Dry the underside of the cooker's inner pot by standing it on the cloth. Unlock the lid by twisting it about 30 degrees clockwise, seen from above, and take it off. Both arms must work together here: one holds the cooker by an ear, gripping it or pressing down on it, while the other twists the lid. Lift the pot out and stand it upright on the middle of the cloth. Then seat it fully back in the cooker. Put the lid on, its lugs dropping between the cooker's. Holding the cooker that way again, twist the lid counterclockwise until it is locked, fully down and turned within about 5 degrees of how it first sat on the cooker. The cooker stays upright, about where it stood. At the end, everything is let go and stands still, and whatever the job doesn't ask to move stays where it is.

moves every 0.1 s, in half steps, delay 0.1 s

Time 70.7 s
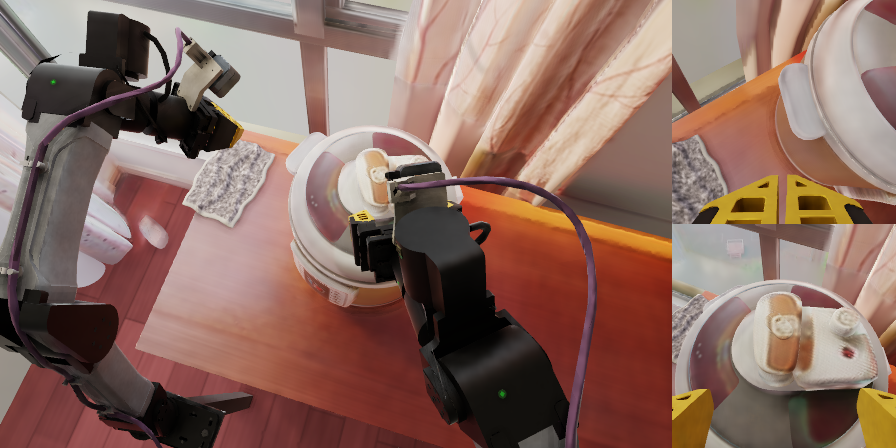C569 R524620299487556582599498517069 L469638338568568525556473422000

R503488464492498501500 L509476495505510492500
R500484472 L507474497507508491500
R499476477 L506476500505506492500
R498474479 L502486499504504494500
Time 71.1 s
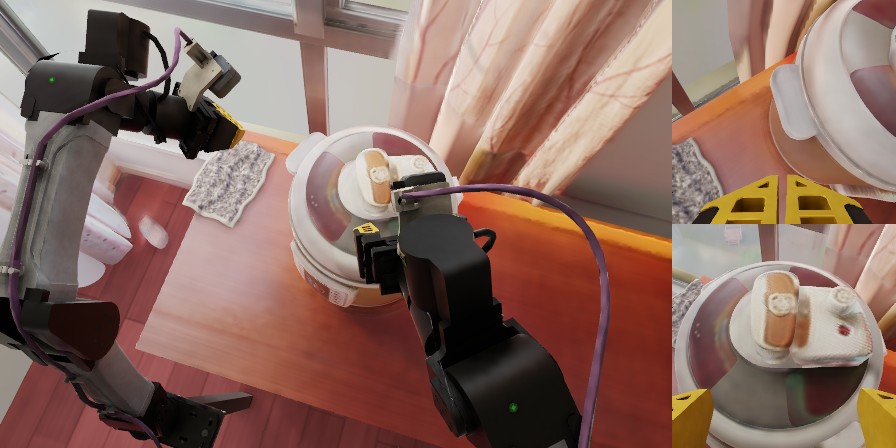C569 R525622295488560579599498517069 L470636337570567524553472420000

R497476482 L500492500
R499484486
R502488489
R504490494
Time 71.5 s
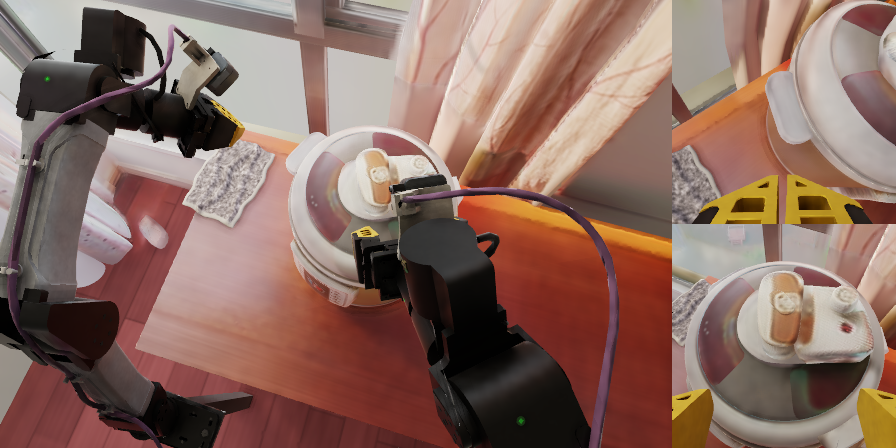C569 R524620294486560579598499518069 L470635337572565523551472419000

R501494497
hold
hold
hold
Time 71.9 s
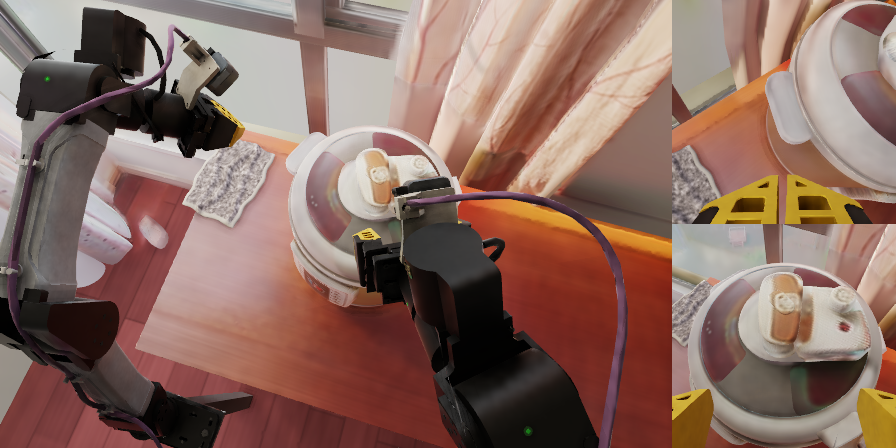C569 R524619293486560579598499518069 L470635337572565523551472419000

hold
hold
hold
hold
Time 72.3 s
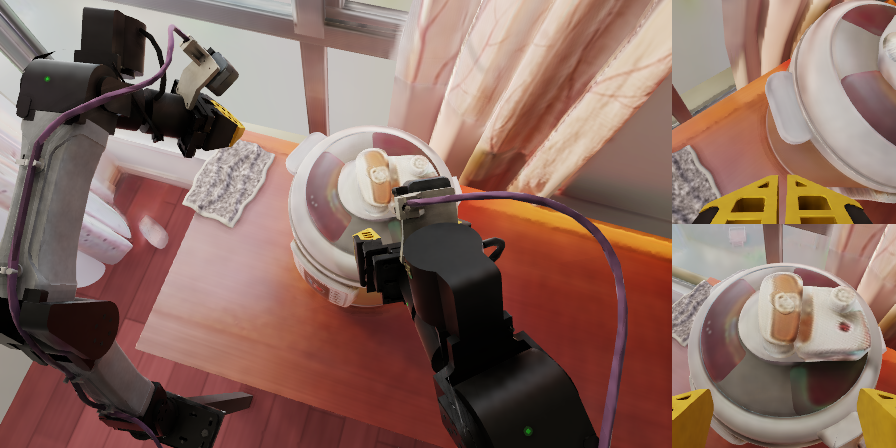C569 R524619293486560579598499518069 L470635337572565523551472419000

hold
hold
hold
hold
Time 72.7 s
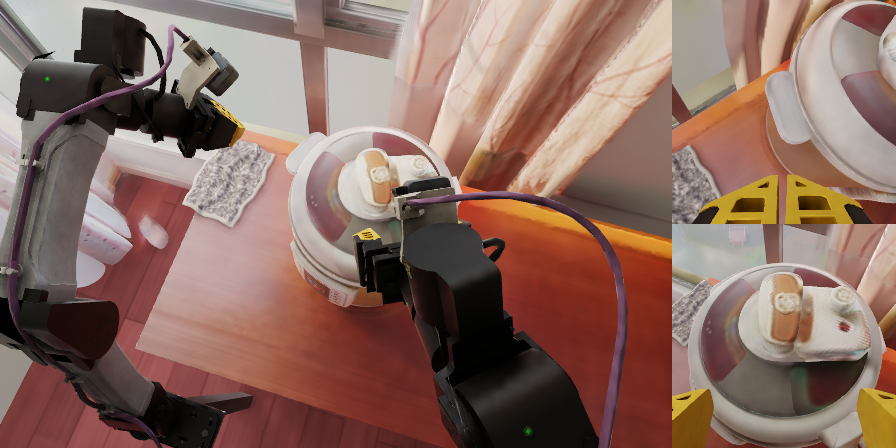C569 R524619293486560579598499518069 L470635337572565523551472419000

hold
hold
hold
hold
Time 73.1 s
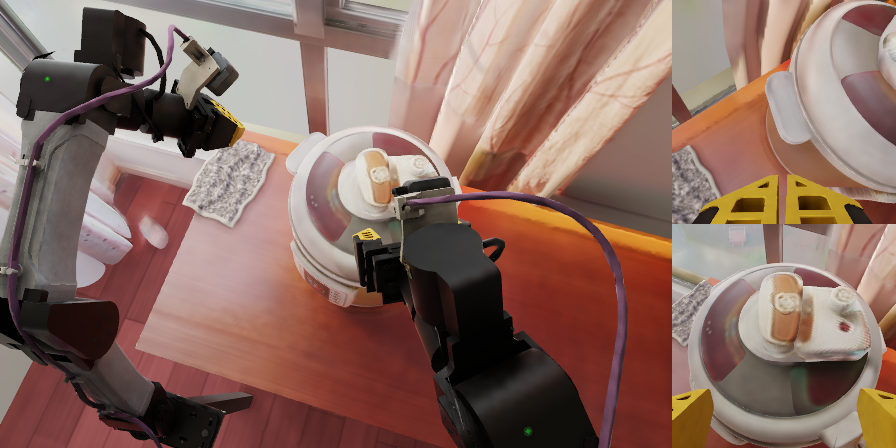C569 R524619293486560579598499518069 L470635337572565523551472419000

done
